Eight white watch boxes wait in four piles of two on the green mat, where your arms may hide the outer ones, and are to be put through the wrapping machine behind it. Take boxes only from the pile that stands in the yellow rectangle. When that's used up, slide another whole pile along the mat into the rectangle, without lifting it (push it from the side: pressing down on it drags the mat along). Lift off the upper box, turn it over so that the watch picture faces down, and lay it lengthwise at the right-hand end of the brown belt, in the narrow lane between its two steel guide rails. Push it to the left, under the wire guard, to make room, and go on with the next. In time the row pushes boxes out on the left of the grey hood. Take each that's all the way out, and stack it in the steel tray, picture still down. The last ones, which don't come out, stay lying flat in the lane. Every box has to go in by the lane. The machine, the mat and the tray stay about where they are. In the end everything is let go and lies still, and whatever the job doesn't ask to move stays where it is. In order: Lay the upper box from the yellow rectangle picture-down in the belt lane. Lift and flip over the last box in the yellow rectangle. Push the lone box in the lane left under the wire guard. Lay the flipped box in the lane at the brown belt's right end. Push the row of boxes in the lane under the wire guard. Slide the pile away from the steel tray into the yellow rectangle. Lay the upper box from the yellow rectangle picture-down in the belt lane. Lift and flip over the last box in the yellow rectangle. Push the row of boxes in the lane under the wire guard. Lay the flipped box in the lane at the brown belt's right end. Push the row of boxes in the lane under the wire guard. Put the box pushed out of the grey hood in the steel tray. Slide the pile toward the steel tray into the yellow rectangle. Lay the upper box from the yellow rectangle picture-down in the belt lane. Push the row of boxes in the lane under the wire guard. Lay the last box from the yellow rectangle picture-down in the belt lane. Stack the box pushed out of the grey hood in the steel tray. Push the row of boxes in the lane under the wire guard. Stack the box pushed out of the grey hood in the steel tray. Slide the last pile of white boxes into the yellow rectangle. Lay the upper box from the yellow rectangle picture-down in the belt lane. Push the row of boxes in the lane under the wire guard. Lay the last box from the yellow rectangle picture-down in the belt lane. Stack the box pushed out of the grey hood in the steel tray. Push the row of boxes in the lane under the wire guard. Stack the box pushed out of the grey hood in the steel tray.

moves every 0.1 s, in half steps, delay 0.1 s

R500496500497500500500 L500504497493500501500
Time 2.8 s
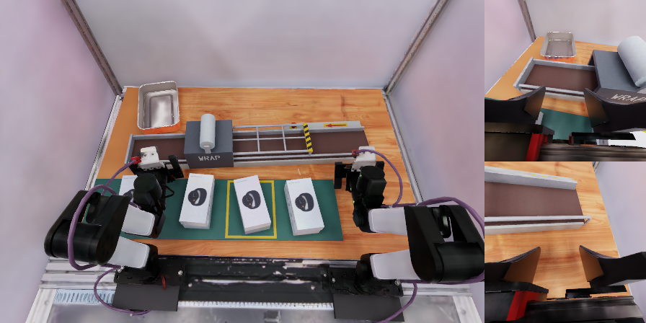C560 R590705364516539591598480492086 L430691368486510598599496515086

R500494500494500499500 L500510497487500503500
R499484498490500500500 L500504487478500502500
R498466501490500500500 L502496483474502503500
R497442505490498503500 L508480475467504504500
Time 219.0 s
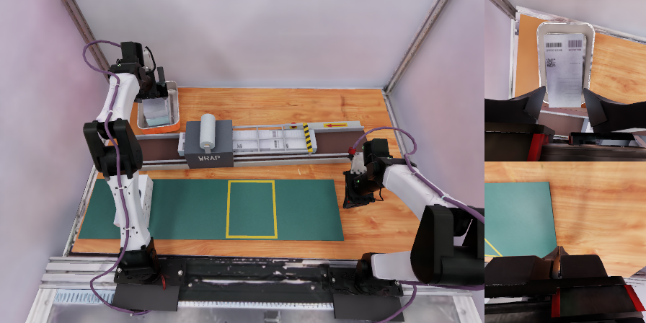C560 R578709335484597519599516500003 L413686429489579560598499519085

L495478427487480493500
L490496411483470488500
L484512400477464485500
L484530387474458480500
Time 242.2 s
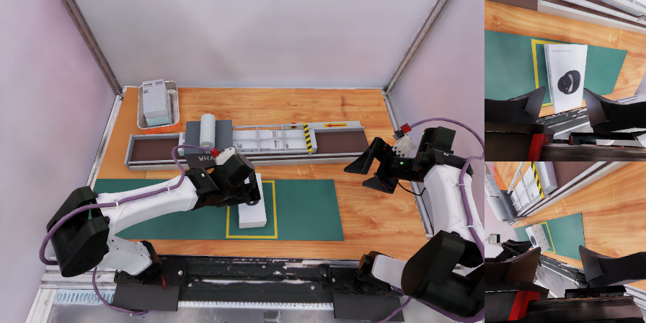C560 R578678346451570552574564482085 L499696336529583548593464506085

L496488511506492501500
L496488511504492499500
L496490508504494499500
L498490507
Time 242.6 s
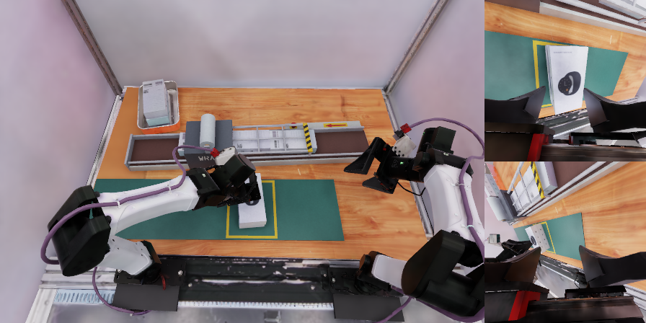C560 R578679346451570552574565482085 L498696337528582550593464507085

L498492504
L500504503501496507500
L500518500498496514500
L502530496496496524500
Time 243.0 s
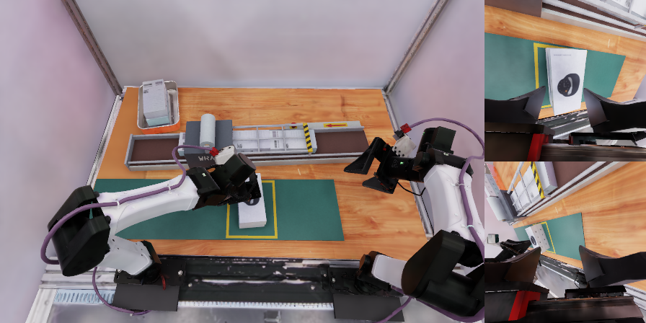C560 R578679346451570552574565482085 L499694338527581552593464508085

L501544489491498533500
L494546487490498542500
L493540488491498546500
L484534490493500549500
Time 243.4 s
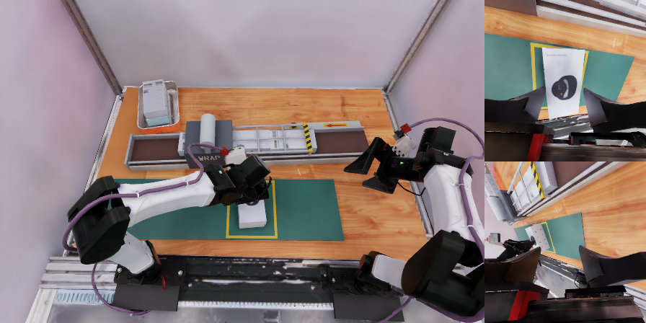C560 R578679346451570552574565482085 L502697339517584551596475509085

L481532489492500550500
L480528491494502546500
L477526493493502542500
L467522491494504528481
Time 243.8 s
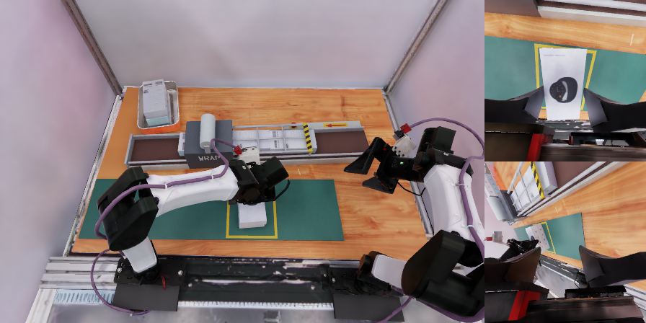C560 R578679346451570552574564482085 L503700339501587550600495508085

L458518490495504517481
L459516487496502511486
L456516487495502509489
L463504483493502508489
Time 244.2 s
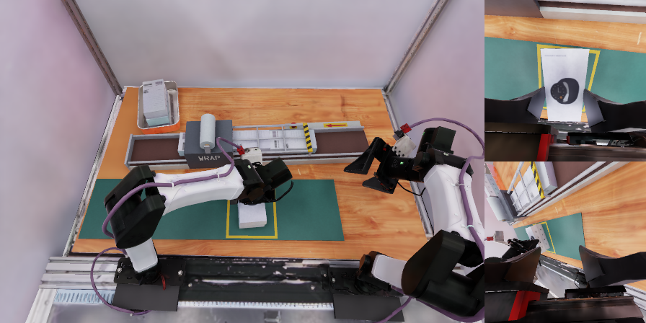C560 R578679346451570552574564482085 L503700339497587550600499508079

L471492483492502506489
L479474484492504499490
L488454489494506489490
L501446492494508477490
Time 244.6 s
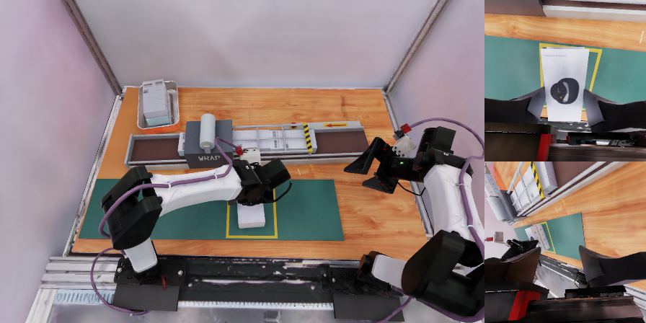C560 R578679346451570552574564482085 L502699338498587549600498508079

L509446495493510469490
L524452501491514461490
L538458505491518453490
L549466509490522449490
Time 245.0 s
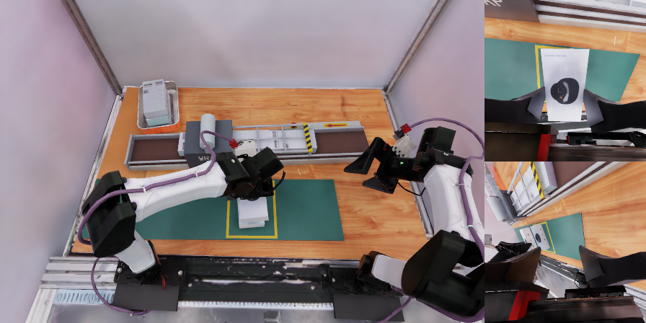C560 R578679346451570552574564482085 L504689339513586549598482506079

L556468512492524445490
L563464514492524442490
L565460514491524438490
L569452516493524437490
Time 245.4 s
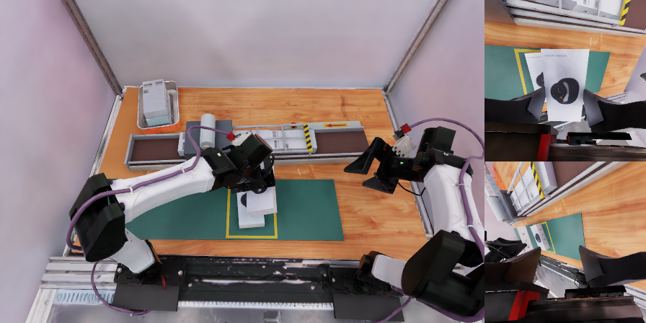C560 R578679346451570552574564482085 L510685342535583544592460503079

L569446516494524433490
L568442514496526431490
L566440511496528431490
R495492507501504504500 L561436512496528428490
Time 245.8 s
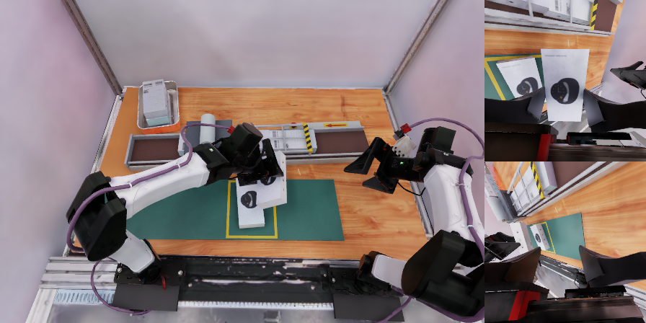C560 R578679346451570552574564482085 L518680347557572539578438500079

R491484515505508509500 L561434512496528428490
R484464531511514520500 L559438509496530428490
R475446543518518529500 L558442508495530430490
R467426552525520537500 L553448509496530431490
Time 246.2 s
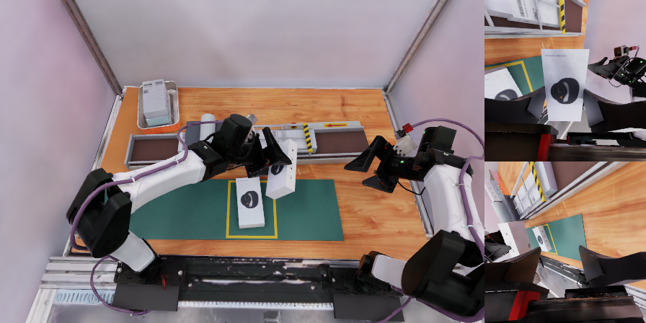C560 R578677348452569554571567479085 L525673351578552534557418497079

R460412555531522542500 L548448508494528433490
R456406554534522545500 L545448508494528433490
R449408549533520548500 L539448507496526434490
R440422543529516549500 L535454505495526437490
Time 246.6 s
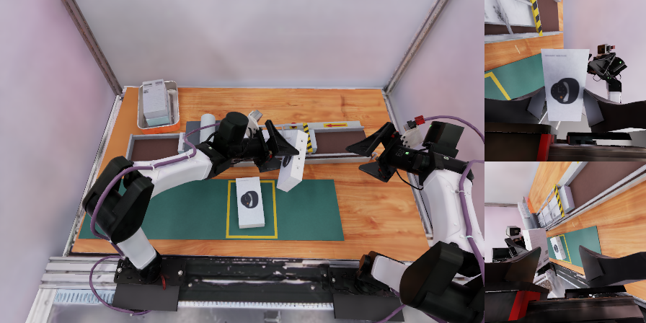C560 R576667356451554569557579479085 L532669356591531527532405499079

R436432541528512547500 L528460503495524443490
R449452529522506536500 L516466495499520457490
R449466520518502532500 L509472492502518468490
R452478513516500526500 L504474492503514475490
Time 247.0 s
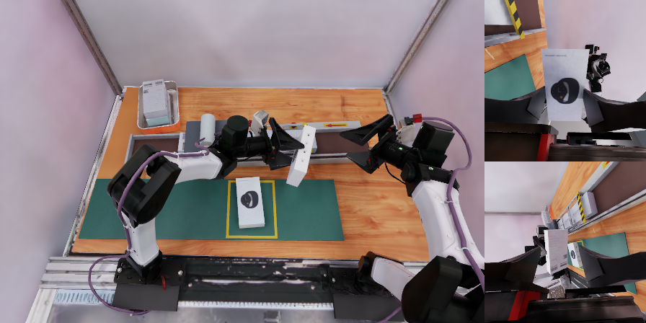C560 R569660362448537577540590483085 L538668359597512521512401504079

R447488507513498523500 L502482493504514479490
R457492504512498518500 L502492496503512485490
R471494503510500512500 L498490494506510488490
R477500500508500509500 L495482494507510489490
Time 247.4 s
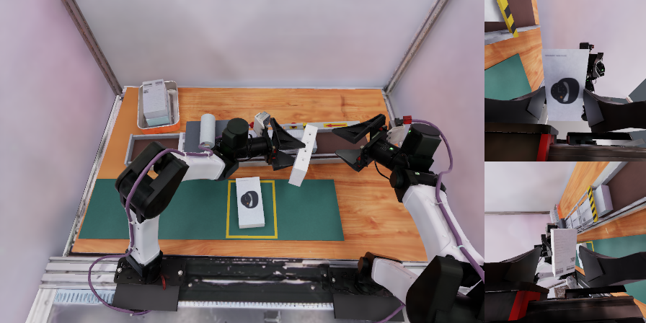C560 R562659364444529577530594486085 L539669359598507519506400507079

R476506496505498506500 L495476494510510490490
R477512493 L495478494511510491490
R479516494501498504500 L495480494511508491490
R479518494 L496484495509508492490
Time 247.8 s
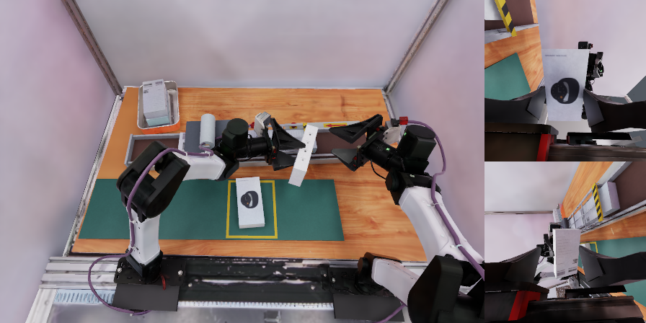C560 R560659364442526577527596488085 L539668359598505518504400506079

R481518492 L497490497506506495490
R485516494 L499496498
R491512495
R492508496
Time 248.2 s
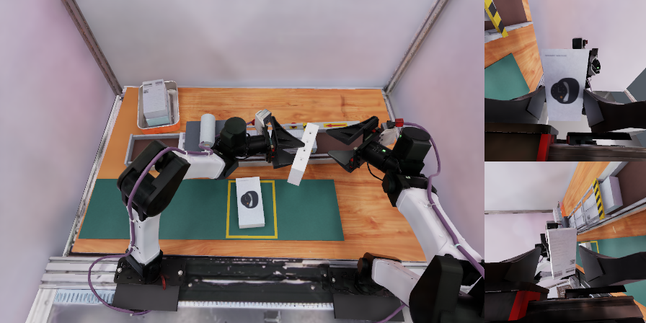C560 R558660363441526577526596487085 L539665358599501514501400502079

R492510493
R492510493
R493508495 L501504502
R496500498 L501504502
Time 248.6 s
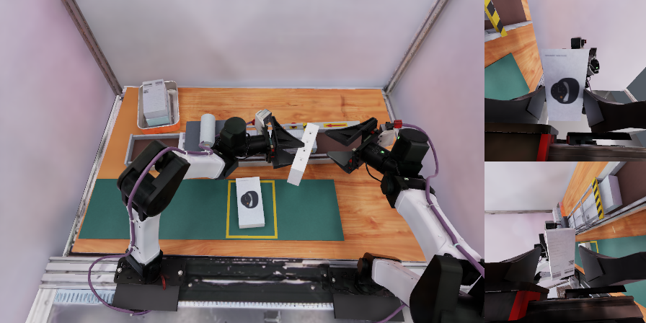C560 R557662363441526577525596487085 L539665358599501514501400502079

R499494498
R499496498
hold
hold
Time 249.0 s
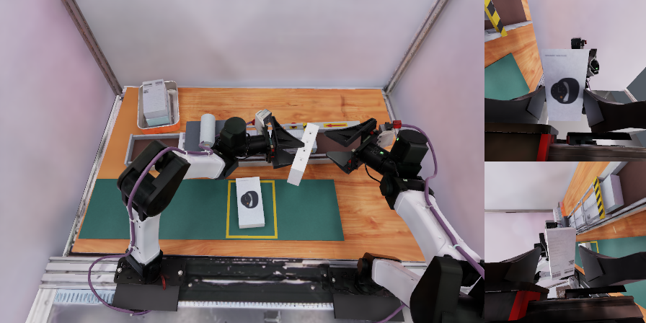C560 R557661363441525577526596489085 L539665358599501514501400502079

hold
hold
R488490507500498503500
R477480516
R462486520501498504500
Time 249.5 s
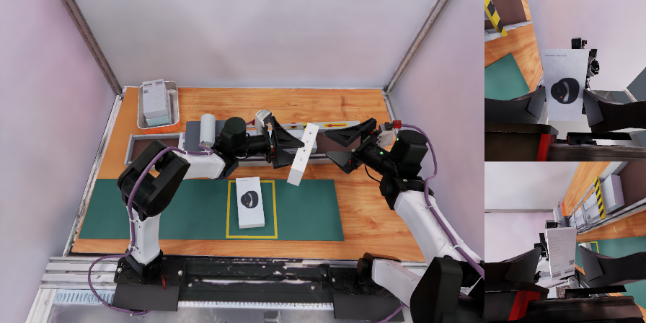C560 R556661363441525577525596489085 L539665358599501514501400502079

R459492525501500504500
R467500526501502504500
R478506523500504503500
R491512518500504500500
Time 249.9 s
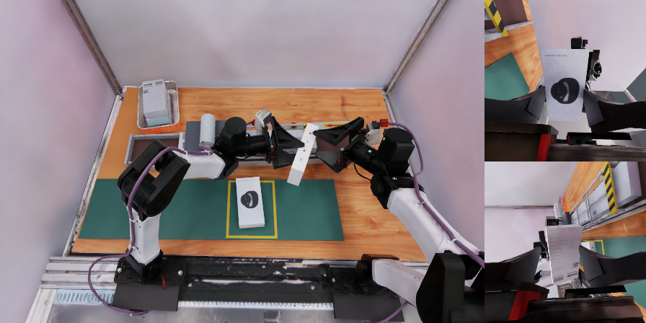C560 R549662364438525574524596488085 L539666358599502514501400503079

R497520513502502499500
R502526509
R502530506498502501500
R501526507499502506500
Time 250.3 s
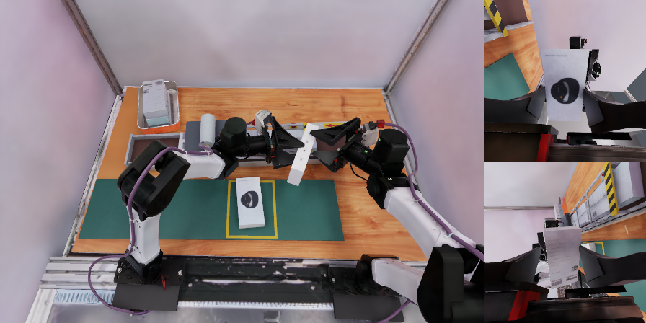C560 R548664365438524575524596488085 L539666358599502514501400503079

R498520507503500510500
R496514511507502515500
R493508511511502520500
R492500512512502524500 L499494498
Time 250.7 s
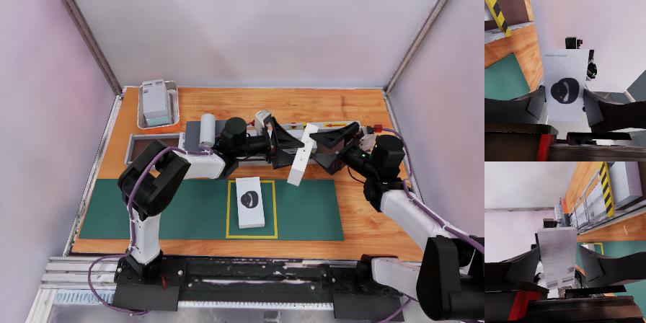C560 R548667365438521576519598489085 L539667358599503515502400504079

R490494510513502528500 L499490498
R490486510511500530500 L499490498
R491480508511500530500 L497490497
R492480506508498522500 L497490497
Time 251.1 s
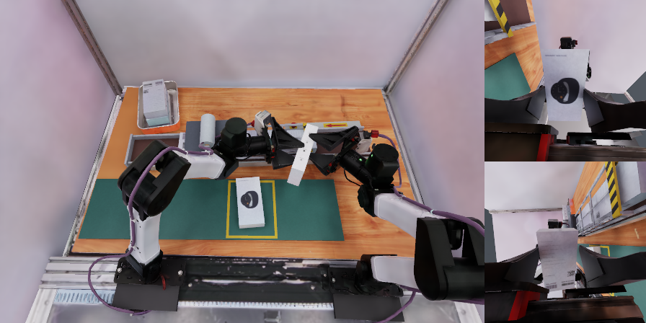C560 R546668366437510577507600493085 L539667359599503515503400504079

R495480504507498515500 L497490497
R498482504506500508500 L499492496
R498490501 L499494496
L499498496
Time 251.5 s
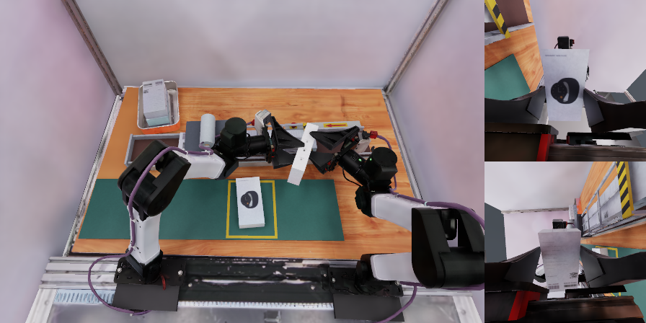C560 R546666366437503578500600496085 L539666359599502515501400503079

hold
hold
hold
hold
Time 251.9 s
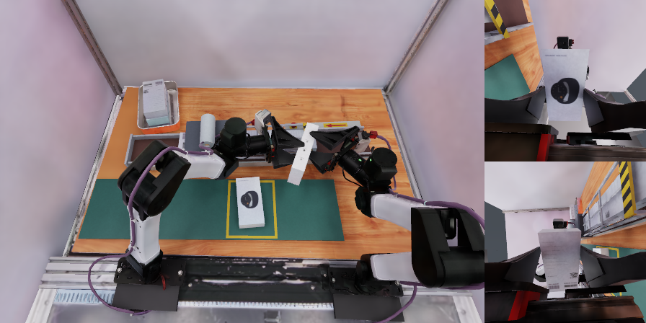C560 R545665366437502577499600497085 L539666359599501515501400502079

hold
hold
hold
R503502500500500497482 L500500497
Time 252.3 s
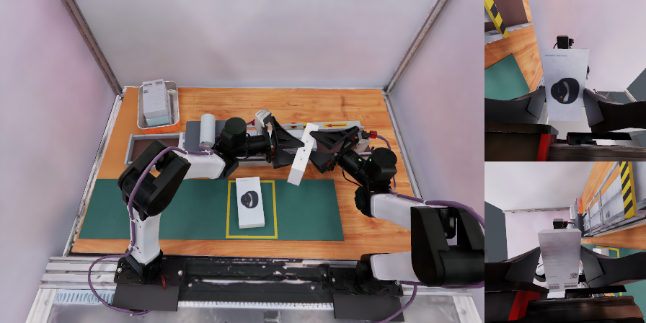C560 R545665366437502577499600497085 L539666359599501515501400502079

R504502502502502499482 L501502494
R503502500502500499486 L500504497498498501514
R502504499502500499488 L500504500498498501508
R502502499502500499488 L497504503498498501507
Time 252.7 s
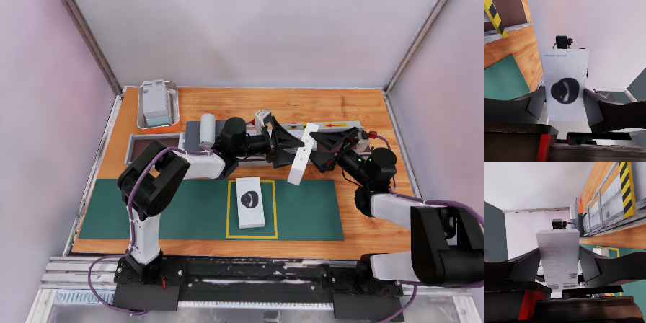C560 R545666366437502577499600496079 L539665358599501515501400502082

R502500499502500499488 L498506504
R506502501499502498490 L495508507
R510502502 L495508507
R525512508495508497490 L490508513497496503500
R537520514488514494490 L487508518497494503500
R549536519477518488490 L478510530497490503500
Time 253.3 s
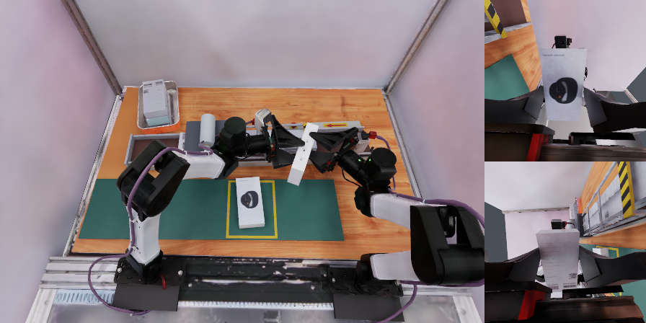C560 R546666367437503578499600496079 L539665358599501515501400502086

R563548524467524481490 L470510542498488504500
R568550527460528473490 L460516543499484508500
R569552529456530468490 L454522542500482513500
R563536527456528468490 L454538519502482524500
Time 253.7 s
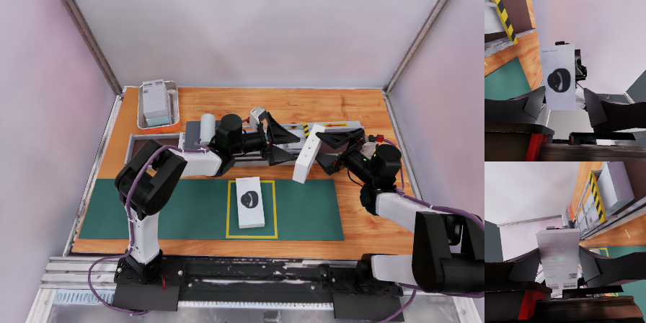C560 R553672369446518582504598481079 L535665363598503519502400503086

R559516525461526467490 L456562497499484534500
R562508522462526466490 L455578482495484542500
R563510521462526466490 L454586478495482548500
R565514517460528466490 L452588479496482549500
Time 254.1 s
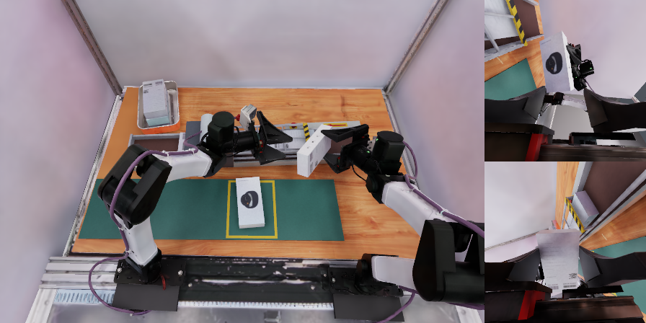C560 R560677374461541582515591461079 L529666362596511524512401499086

R565514514460528466490 L450592476495482551500
R565520514457528465490 L449594475495482551500
R564526513455528467490 L447600473494482553500
R564526510452526466490 L446598471494482553500
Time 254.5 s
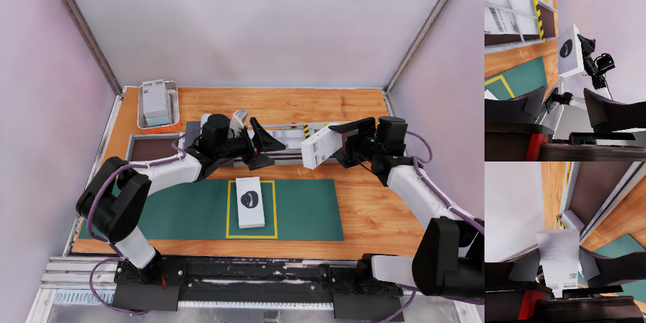C560 R568678377479560577521580443079 L522670358591526532528404498086

R563522508454526468490 L446598469494484553500
R561518505455526467490 L446598464494484553500
R558516502455526467490 L444598463496484555500
R557516498452526466490 L441596462494484556500
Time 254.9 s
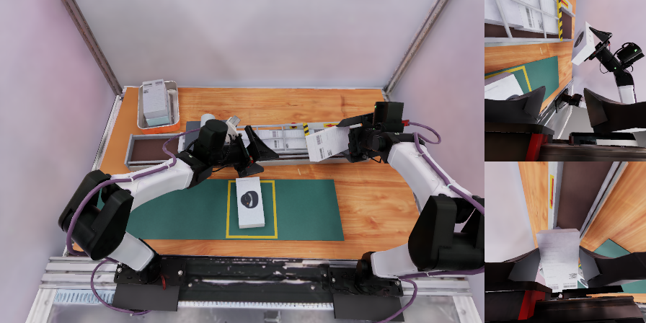C560 R577682381498577564523562425079 L516675354583541538545411499086

R560514498452526466490 L440594464494482556500
R562512494450528466490 L437594463494482556500
R562512488450530466490 L434598463494482556500
R561510487450530466490 L431596463495482558500
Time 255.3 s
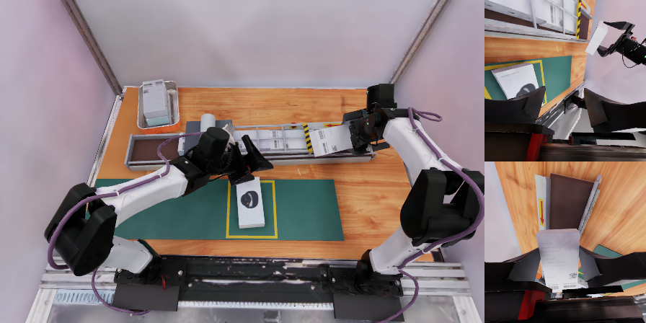C560 R584686385517587546523542412079 L510680349571555544560420501086

R560508488451528465490 L430592464497482557500
R558510489452528466490 L430586464498482555500
R558510492452528466490 L429584462498482555500
R552514491458526470490 L434578466497484551500
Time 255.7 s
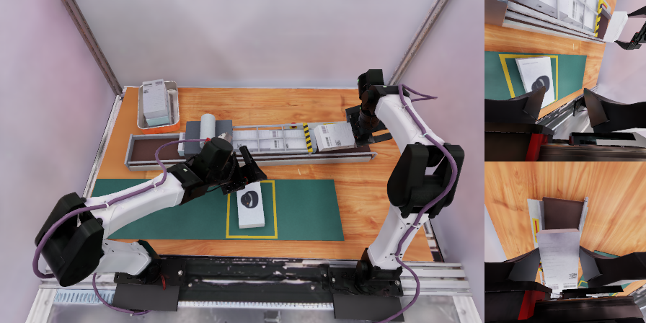C560 R590689390533591526517521404079 L505685344558565549573432504086

R547512488463522473490 L439574472496486547500
R539508481470518478490 L443568477497488541500
R531496475475514482490 L451562481498490535500
R526490479480510485490 L458556483497492531500
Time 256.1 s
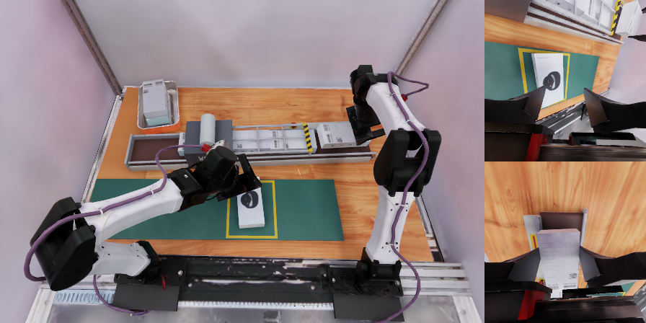C560 R595694394543590510509507401079 L500689341547571552581442506086

R522488480484508487490 L465550485496494527500
R520490484487506490490 L467548485496496524500
R519492485488506489490 L470546485495496522500
R518492488488506489490 L472546484495496522500
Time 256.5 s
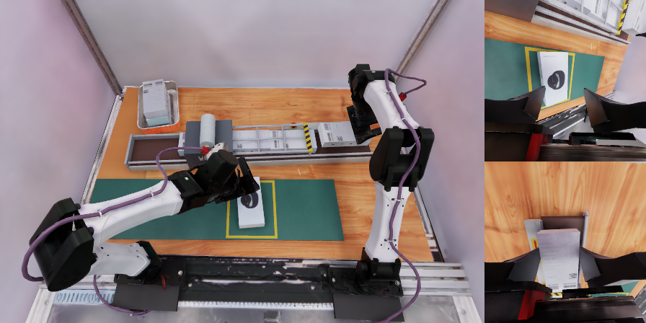C560 R596695396546589507507504400079 L499690340543573553584446506086

R520492489488506489490 L472546484495496522500
R517488486490506490490 L472544484494496521500
R516486479490504490490 L472544487495496519500
R516482475489504493490 L473542489495496519500
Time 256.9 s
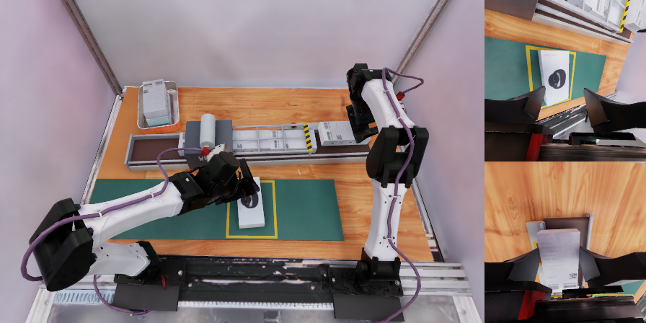C560 R597697398547588505505503400079 L499691339542573553585447506086

R516480475491502492490 L474542490494496518500
R514480476491502492490 L474542490494496518500
R514480476491502492490 L474542490494496518500
R512482477492502493490 L477540490494496518500
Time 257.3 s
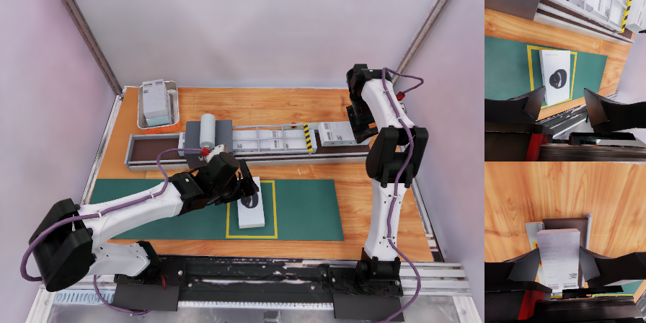C560 R597697397548588504505502400079 L498692339541574553585448506086

R511486481493502495490 L484532493496498514500
R506492485495502497490 L490522498496498508500
R504494489 L494512499
R502494496
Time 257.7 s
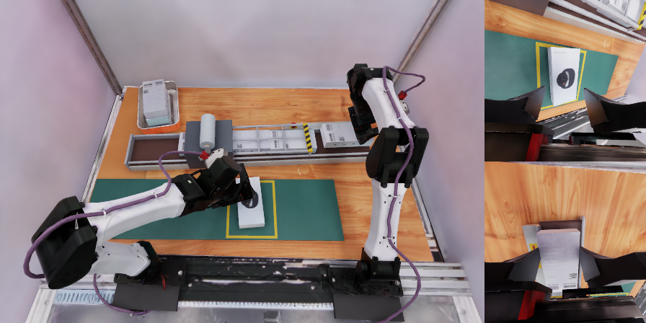C560 R598695395550586501504499400079 L495696337535578552588454508086

hold
hold
R500498503
R500498503
hold
hold
R500498503
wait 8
R500506503501500502490
R502512506505502503490
R501526504
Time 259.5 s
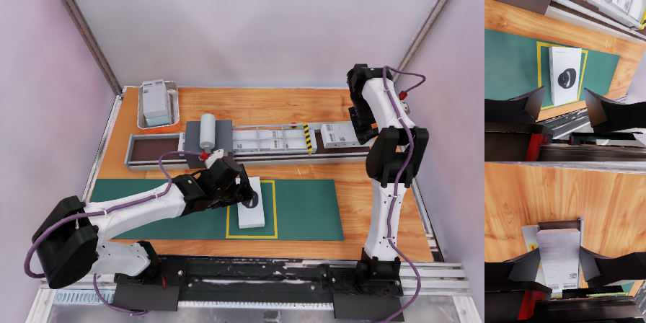C560 R599695395551586501504499400079 L495696337535578552589455508086

R498538501
R497538500501502502490
R497534500501500502490
R497522500
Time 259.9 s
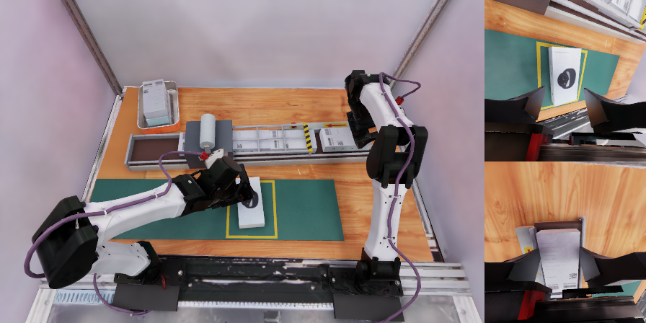C560 R599701394551586500504498400079 L495696337535578552588454508086

R497516497500502503490
R497500500501500502514
R497494500500500503507
R504498502497496515506
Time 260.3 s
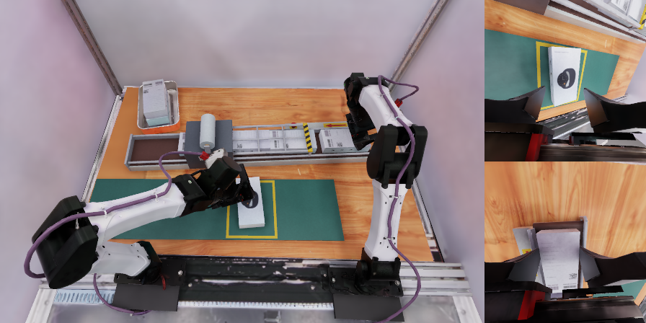C560 R599703394551586500504498400082 L495696337536578552588454508086

R510502502494490528500
R531502503495490542500
R546504496493492549500
R536510494493492542500
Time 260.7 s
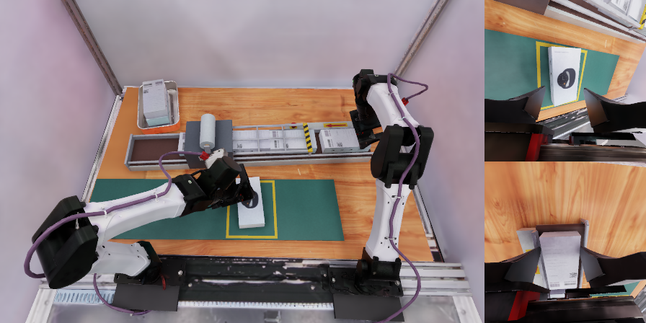C560 R602701395542591502505500400085 L495696337536578552588454508086

R526514494490492536500
R509526495488492530500
R500532497489492527500
R504540492487494526500
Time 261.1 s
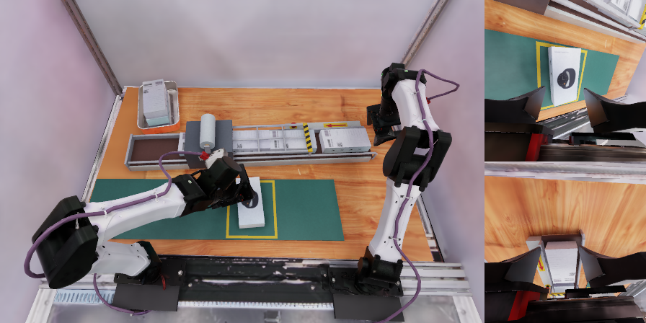C560 R611697396531595504504503400085 L495696337536578552588454508086

R506540488486496521500
R507538492489498519500
R503540497493498516500
R497542500493498516500
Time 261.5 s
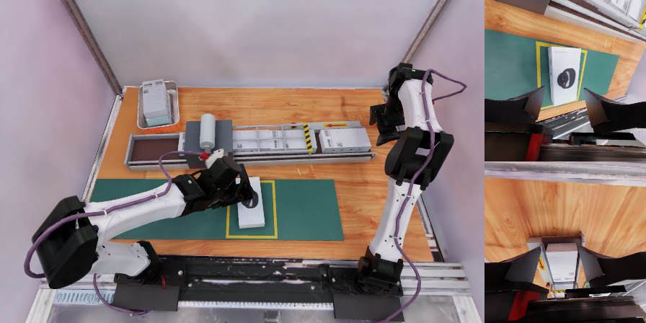C560 R613698396525597503504502400085 L495696337536578552588454508086

R497546500492498519460
R496552498491498520460
R495550497492498519461
R492544493491498515489
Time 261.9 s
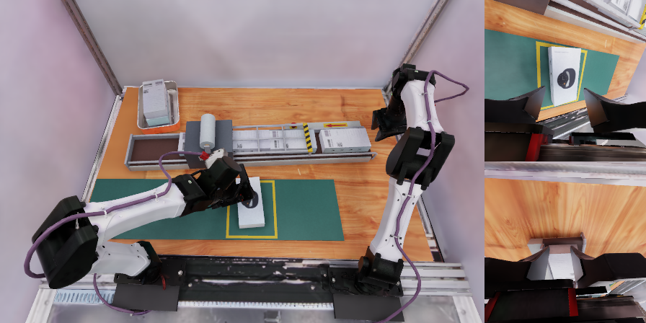C560 R614699396522598503503502400045 L495696337536578552588454508086

R489538496493498513493
R489538493492496512500
R488538492492496512500
R491538492490496510500
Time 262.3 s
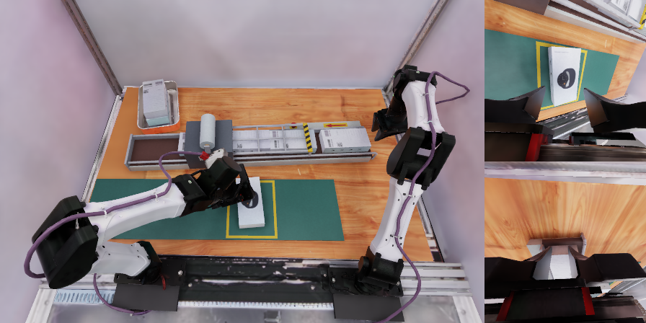C560 R614700396520598503503502400036 L495696337536578552588454508086

R491536492490498510500
R494532492491498508500
R497516497495500504500
R500496500
